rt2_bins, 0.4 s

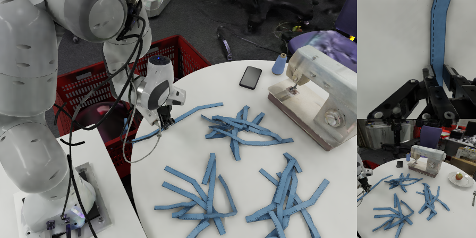R 408 161 15, 0 0 -100, -12 99 0, 19. Camera 144 -432 843, 31 55 -77, 87 -49 0

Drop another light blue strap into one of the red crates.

0 128 128 145 128 128 129 254
